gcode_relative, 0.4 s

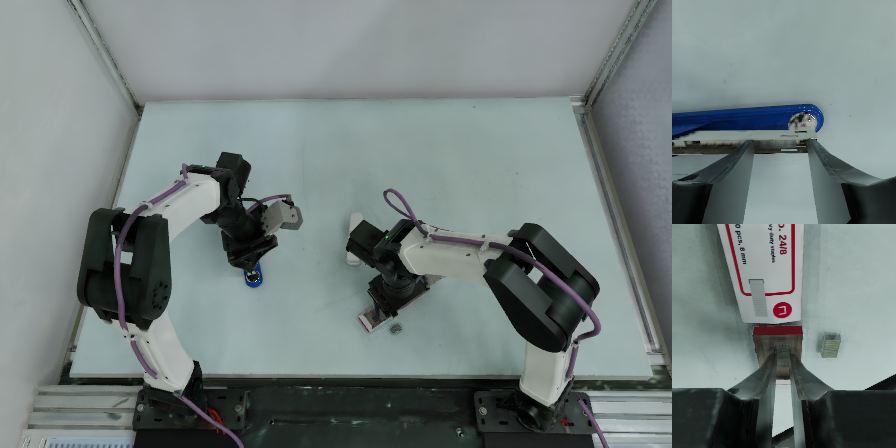R 190 -50 22, 5 -7 -100, -83 -56 0, 12. L 295 222 48, -2 -32 -95, -95 -28 11, 44. Camera -170 3 961, 51 4 -86, 2 -100 -4

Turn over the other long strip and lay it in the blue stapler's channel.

T1 G91 G1 X2.6 Y1.9 Z36.8 A0.8 B-3.7 C3.5 S7.9
T2 G91 G1 X-0.6 Y-0.3 Z16.2 A0.0 B-0.1 C0.0 S43.1
